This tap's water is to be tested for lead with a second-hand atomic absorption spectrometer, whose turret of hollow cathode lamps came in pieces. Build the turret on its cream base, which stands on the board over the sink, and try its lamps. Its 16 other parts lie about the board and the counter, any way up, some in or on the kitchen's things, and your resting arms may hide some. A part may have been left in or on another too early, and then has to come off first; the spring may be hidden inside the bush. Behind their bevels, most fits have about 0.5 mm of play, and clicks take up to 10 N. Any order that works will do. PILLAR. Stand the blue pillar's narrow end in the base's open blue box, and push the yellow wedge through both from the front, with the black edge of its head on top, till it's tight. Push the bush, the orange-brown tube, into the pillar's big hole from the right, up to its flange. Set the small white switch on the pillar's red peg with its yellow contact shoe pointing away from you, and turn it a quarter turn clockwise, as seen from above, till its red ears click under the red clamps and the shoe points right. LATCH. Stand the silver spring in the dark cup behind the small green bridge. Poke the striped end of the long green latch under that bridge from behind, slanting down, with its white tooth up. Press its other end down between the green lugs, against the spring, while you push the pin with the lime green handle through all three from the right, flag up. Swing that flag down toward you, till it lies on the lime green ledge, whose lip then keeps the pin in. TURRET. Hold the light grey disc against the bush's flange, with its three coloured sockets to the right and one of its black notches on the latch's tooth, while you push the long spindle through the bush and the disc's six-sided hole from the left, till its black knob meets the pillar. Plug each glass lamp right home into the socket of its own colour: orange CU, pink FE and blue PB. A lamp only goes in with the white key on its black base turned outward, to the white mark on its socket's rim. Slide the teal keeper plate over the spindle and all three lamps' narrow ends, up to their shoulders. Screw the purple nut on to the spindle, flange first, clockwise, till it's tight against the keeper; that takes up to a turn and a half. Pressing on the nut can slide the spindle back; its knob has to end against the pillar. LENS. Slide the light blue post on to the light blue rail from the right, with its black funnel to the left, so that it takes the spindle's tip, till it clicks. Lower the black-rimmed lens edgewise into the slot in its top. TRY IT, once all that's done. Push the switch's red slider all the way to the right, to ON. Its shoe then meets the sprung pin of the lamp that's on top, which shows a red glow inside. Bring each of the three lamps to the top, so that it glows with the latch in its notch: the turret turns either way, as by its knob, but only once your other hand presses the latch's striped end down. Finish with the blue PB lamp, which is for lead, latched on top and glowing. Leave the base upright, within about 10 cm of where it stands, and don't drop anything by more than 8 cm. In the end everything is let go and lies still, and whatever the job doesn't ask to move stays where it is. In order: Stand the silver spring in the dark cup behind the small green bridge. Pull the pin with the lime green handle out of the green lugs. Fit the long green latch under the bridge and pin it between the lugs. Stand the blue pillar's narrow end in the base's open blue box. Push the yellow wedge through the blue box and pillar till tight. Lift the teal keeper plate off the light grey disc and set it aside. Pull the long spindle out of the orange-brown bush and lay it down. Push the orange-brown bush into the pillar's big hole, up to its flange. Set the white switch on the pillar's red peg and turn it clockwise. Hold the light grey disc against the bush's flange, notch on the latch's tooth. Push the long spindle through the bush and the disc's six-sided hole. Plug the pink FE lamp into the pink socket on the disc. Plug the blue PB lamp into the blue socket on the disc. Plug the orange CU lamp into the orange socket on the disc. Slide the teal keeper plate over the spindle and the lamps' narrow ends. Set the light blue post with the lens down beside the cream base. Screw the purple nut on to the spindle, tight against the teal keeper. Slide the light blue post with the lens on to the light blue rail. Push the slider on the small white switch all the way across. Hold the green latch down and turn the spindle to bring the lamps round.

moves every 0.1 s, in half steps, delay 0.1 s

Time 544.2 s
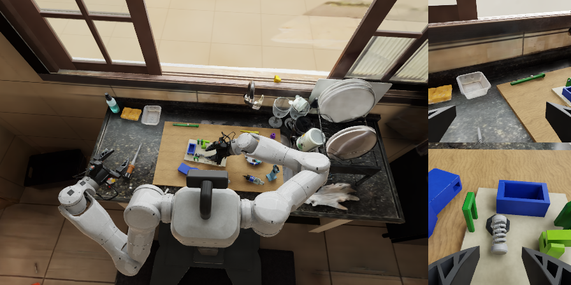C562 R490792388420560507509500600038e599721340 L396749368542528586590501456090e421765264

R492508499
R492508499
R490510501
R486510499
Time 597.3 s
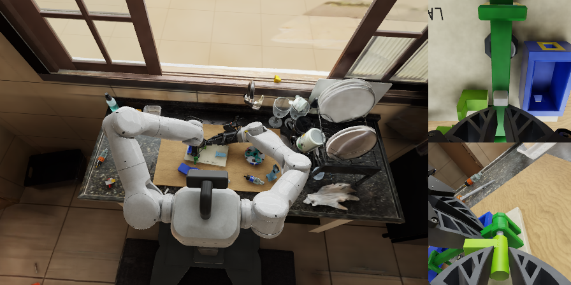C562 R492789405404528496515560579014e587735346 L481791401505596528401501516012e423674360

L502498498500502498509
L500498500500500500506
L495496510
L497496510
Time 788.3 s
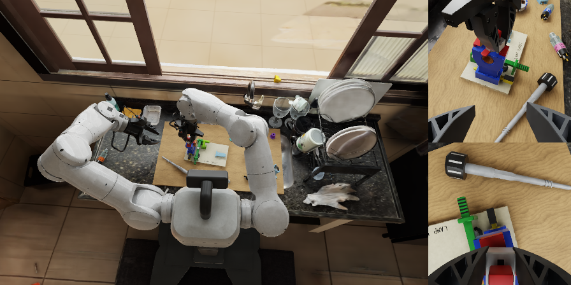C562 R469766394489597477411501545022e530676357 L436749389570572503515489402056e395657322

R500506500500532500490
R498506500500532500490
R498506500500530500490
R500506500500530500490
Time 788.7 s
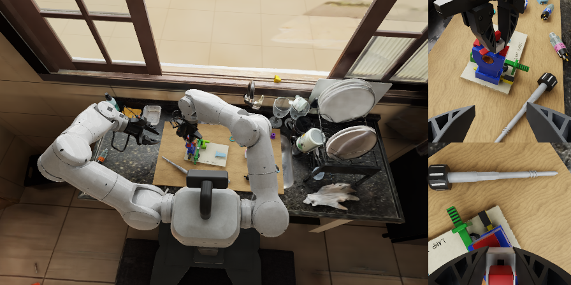C562 R469766394484597480423501564022e532674356 L436749389570572503515489402056e395657322

R500506500500532500490
R500506500500532500490
R500506500500530500490
R500506500500530498490
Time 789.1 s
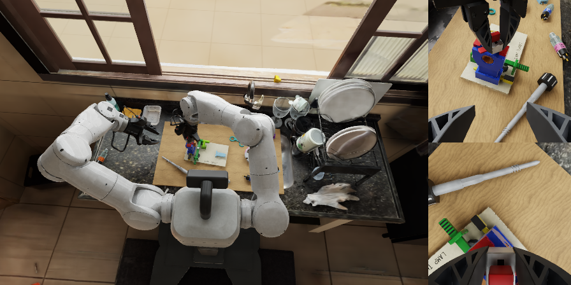C562 R468766395480597485441500580022e534672355 L436749389570572503515489402056e395657322

R498506502500532498490
R500506502500530500490
R500506502500530500490
R500506502500532500490
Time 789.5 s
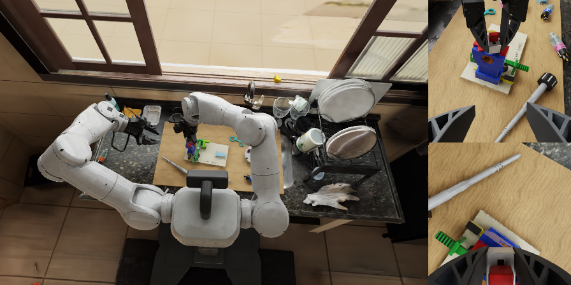C562 R468766395477597489461501592022e536671355 L436749389570572503515489402056e395657322

R500506502502530500490
R500506502502530500490
R500506502500530500490
R500506502500530500490
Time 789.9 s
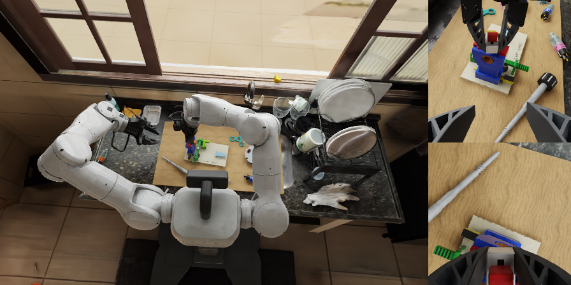C562 R468766396475597495483501599022e538670355 L436749389570572503515489402056e395657322

R500506502502530498490
R500506502502530498490
R502506502500530500490
R502506502500530500490
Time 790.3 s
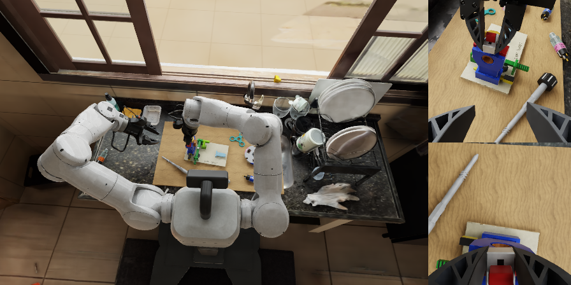C562 R467766397475597501506501600022e540669355 L436749389570572503515489402056e395657322

R502506502500530500490
R502506500502516500490
R500506500e496496496
R500506500e492496497
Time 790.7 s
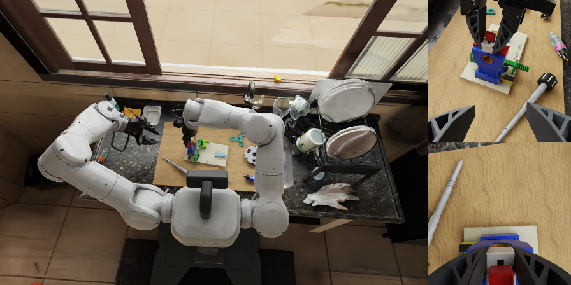C562 R468766397475597505522500598022e542669355 L436749389570572503515489402056e395657322

R502506500
R502506500
R500506500
R500506500
R500506500
R502506500
R502506500
R500506500
R500506500
R502506500
R502506500500500500514
R500506500500500500512
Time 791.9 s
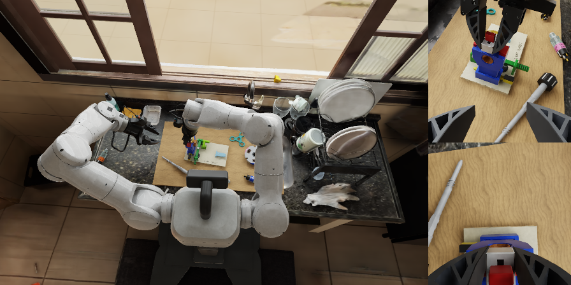C562 R468766397475597505522500598022e541669354 L436749389570572503515489402056e395657322

R502504500500500498509
hold
hold
hold
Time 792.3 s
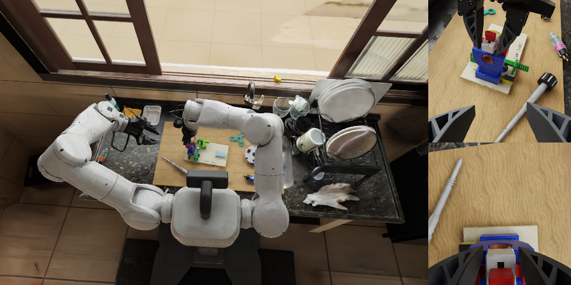C562 R468767397476597505522500598032e541668354 L436749389570572503515489402056e395657322

R506480500
R510458497
R512444499
R512444497e500456466
R529452484e511446457
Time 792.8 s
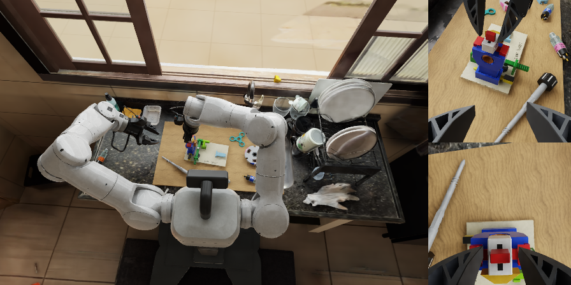C562 R470759396476597505522501598032e543664351 L436749389570572503515489402056e395657322

R550460474
R558464466
R534476477
R534476477e519466463
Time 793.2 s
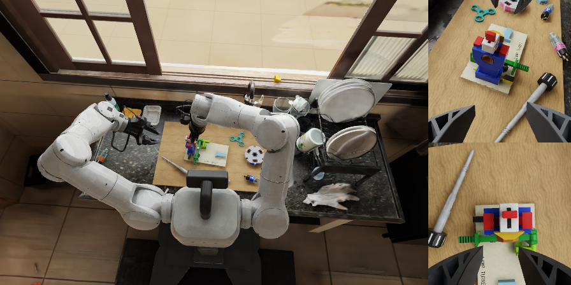C562 R478751392476597505522500598032e548655343 L436749389570572503515489402056e395657322

R546470471e527460452
R558460470
R536476477
R536476477
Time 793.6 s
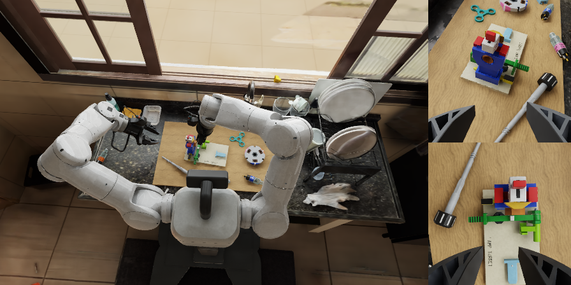C562 R487745387476597505522500598032e554649336 L436749389570572503515489402056e395657322

R548470470
R556462468e538470439
R534476477e515478455
R537476479
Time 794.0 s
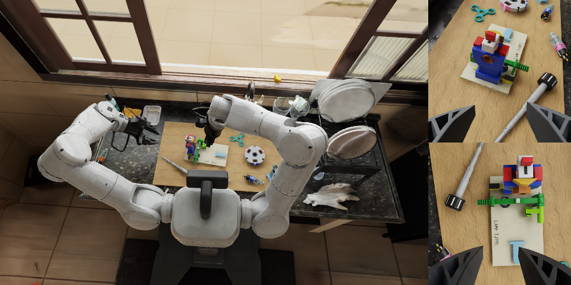C562 R495740381476597505522500598032e562645327 L436749389570572503515489402056e395657322

R546470469
R554462466
R534476477
R534476477e519490455
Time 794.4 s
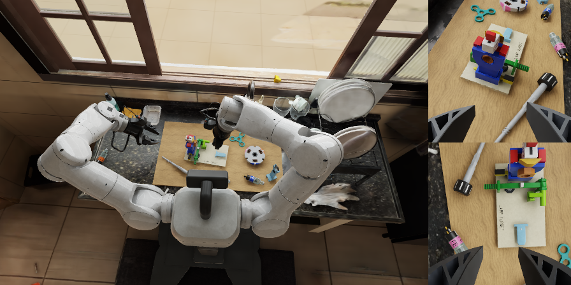C562 R504734376476597505522500598032e568643318 L436749389570572503515489402056e395657322

R546470469e524490440
R556462468
R535476479
R535476479
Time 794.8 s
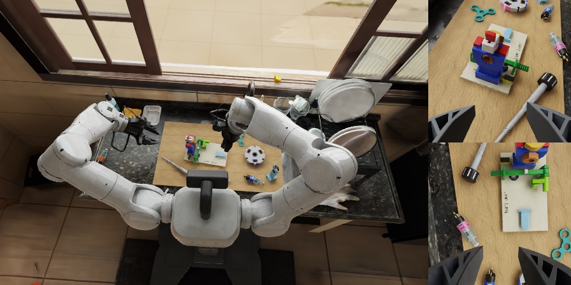C562 R513729371476597505522500598032e573642308 L436749389570572503515489402056e395657322

R546470469
R552464466e527504432
R533478480e511500453
R535476479
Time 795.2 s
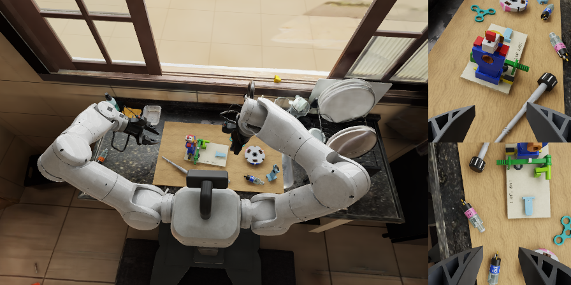C562 R521723365476597505522500598032e579643298 L436749389570572503515489402056e395657322

R546470471
R554462468
R535476479
R532476478
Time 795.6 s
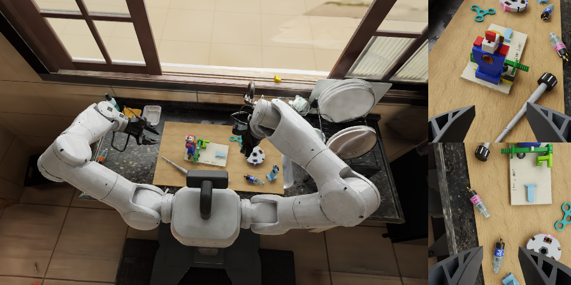C562 R530717360476597505522500598032e583646289 L436749389570572503515489402056e395657322

R544470469
R548466470
R533478482e499508460
R527480484e493504464
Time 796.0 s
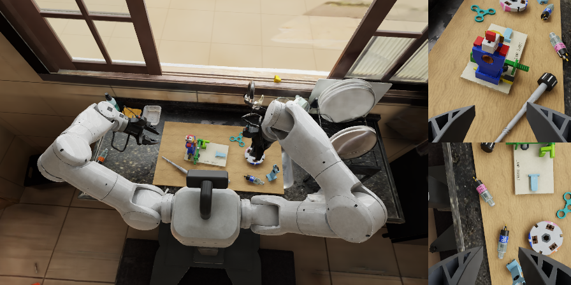C562 R539712355476597505522500598032e586649281 L436749389570572503515489402056e395657322

R529480482
R525480486
R519484489
R515488491
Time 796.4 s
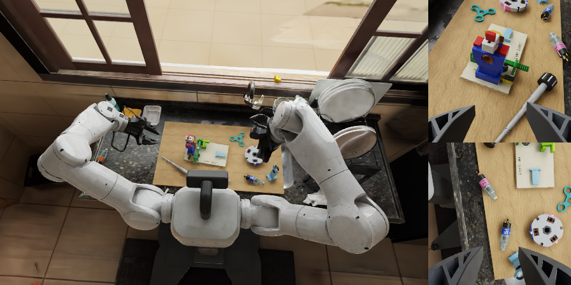C562 R544709351476597505522500598032e586650275 L436749389570572503515489402056e395657322

R513490491e482496479
R512490493e478492479
R512490493
R510492493
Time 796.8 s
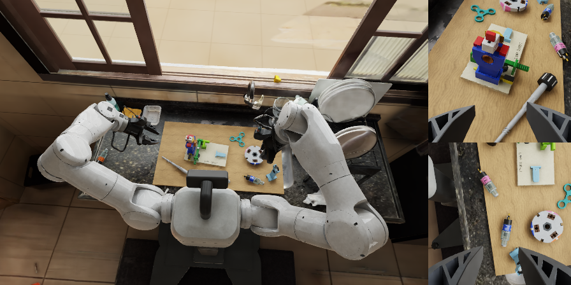C562 R546707350476597505522500598032e584650272 L436749389570572503515489402056e395657322

R512492493
R508492495e483494487
R502496498e481492491
R502498500
